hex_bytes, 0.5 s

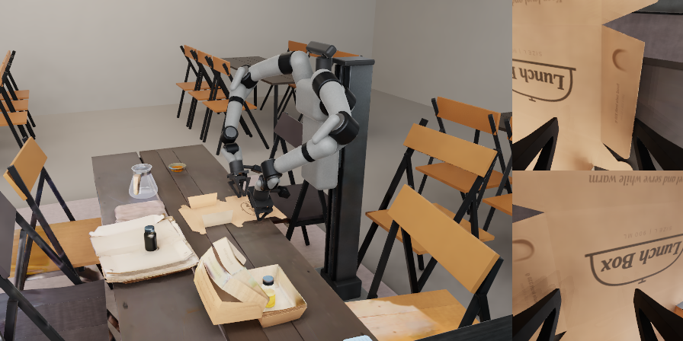R -59 786 1872, 18 90 -39, 34 -44 -83, 60. L 4 785 1700, -15 91 39, 33 42 -85, 62. Camera 821, 0 34 94, 100 0 0

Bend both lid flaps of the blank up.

7D688C8369B67E680F57D80378F82E62A8097F4525
